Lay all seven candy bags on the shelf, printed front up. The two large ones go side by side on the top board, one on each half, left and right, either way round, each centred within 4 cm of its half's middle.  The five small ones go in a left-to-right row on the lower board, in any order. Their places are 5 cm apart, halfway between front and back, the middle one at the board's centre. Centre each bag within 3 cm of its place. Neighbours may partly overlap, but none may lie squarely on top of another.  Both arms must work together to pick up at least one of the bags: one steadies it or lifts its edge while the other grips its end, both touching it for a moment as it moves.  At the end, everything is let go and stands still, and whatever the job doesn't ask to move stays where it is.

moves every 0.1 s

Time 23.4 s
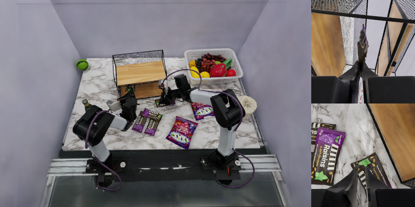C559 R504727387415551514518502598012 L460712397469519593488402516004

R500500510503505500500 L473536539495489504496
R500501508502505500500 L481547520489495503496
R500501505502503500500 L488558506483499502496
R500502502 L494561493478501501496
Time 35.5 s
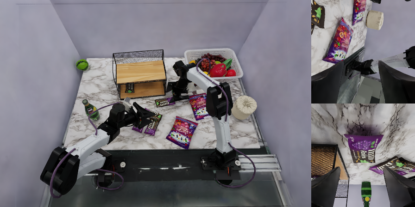C559 R521727392478597495523500403075 L494704348579535551528406521061

R506503500501502494500
R505502499501502495500
R504501499500501497500
R503499499
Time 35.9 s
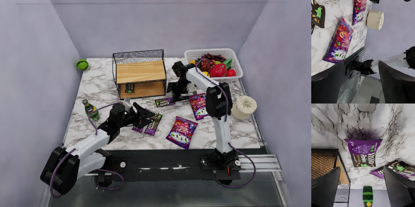C559 R522728392482598496521500402075 L494704348579535551528406521061

R502497500
R501497499
R501497499
R500497499
R500497500
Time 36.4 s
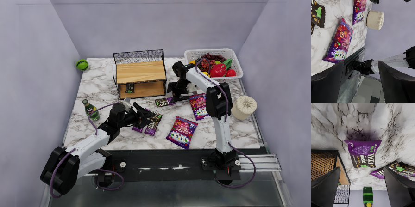C559 R523728392483598496521500402075 L494704348579535551528406521061

R500497500
R500497501
R499497501
R499497501
R499497501
R499497501
R499497501
R499497501
R499498501
R499498501
R496508499501501502495
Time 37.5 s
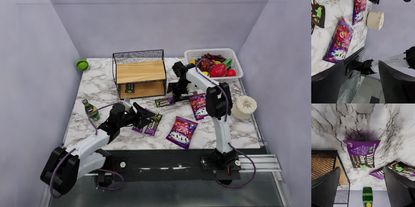C559 R523729391483598496521499402075 L494704348579535551528406521061

R494519498500502503495
R494527498500502503500
R495529499500502503500
R494524502501502503500
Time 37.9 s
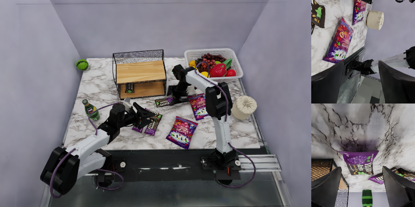C559 R523734390482598495520499402071 L494704348579535551528406521061

R494523503501502502500
R496522502
R497523500
R498525498
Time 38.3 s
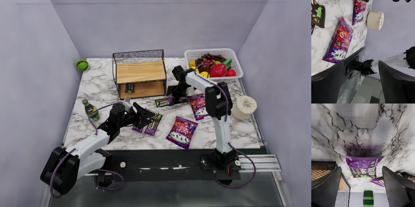C559 R522736391481598498520502402071 L494704348579535551528406521061

R498526498
R499526497498501500495
R499526497498501500495
R499524496497501500491
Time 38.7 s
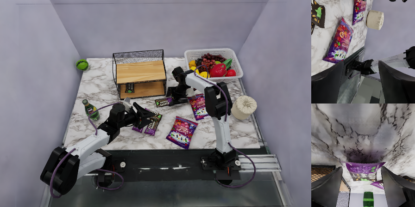C559 R522738392480598499520503402066 L494704348579535551528406521061

R499522497497501500491
R499521496497501500491
R499520496497501500491
R500518496497501500491
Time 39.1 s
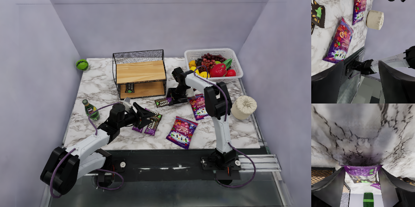C559 R522739392480598499520503402055 L494704348579535551528406521061

R500518495497501500491
R500517495497501500491
R500517495497501500491
R500506495497501499495
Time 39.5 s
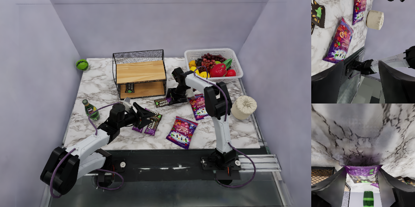C559 R521739392479598499520503402051 L494704348579535551528406521061

R501496495497501498495
R501490496497501498495
R501484496497501498506
R500485498
